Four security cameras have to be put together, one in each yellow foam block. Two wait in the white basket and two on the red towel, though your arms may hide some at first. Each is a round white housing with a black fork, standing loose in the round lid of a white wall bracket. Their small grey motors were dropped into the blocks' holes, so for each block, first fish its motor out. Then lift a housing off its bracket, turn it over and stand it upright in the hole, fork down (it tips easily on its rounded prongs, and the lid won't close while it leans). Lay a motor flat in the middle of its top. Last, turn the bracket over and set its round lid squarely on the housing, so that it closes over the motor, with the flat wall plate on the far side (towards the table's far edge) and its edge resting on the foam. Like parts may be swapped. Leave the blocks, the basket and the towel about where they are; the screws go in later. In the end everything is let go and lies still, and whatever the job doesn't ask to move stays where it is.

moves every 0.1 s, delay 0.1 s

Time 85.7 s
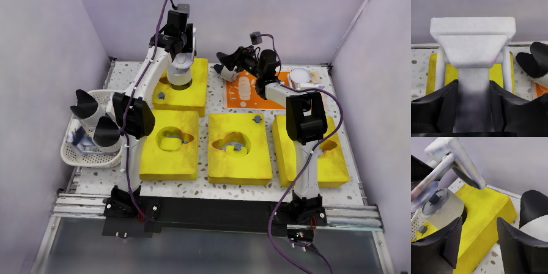C561 R519673442429495570561547564048 L476665449505552585600501493040

R493518494514495495500 L490502509503498502490
R493519494511496495500 L489504509503497503490
R495517493510496495500 L488507508503497503490
R497513494509497496500 L490502508504497503490
R499512494506498497500 L490497509506497502490
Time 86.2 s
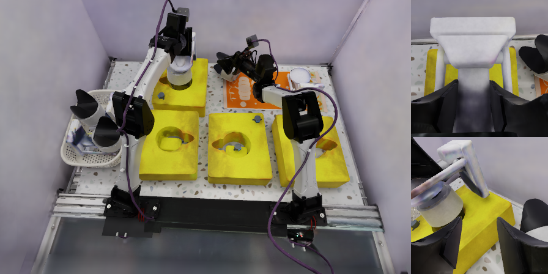C561 R516675442426489566559535573048 L475670449506555583600502492040

R500514496503499497500 L489489510508497501490
R500515496 L490485510509496501490
R500515496 L490480508509496501490
R500515496 L491478508509496501490
R500513497 L490478507508496501490
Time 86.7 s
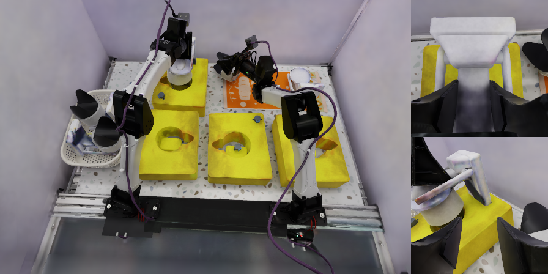C561 R516675441425487565559531575048 L475674449506556582600502491040

R500509498 L490478507508496501490
R501504499 L490478507508496501490
L491479506508496502490
L492481504506497502490
L495486503505498501490
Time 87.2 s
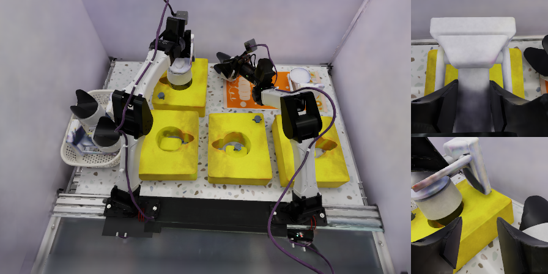C561 R516679440424489564559530575048 L473672451505553585600502493040

L498492502
hold
L501504500
L501506499
L501506499
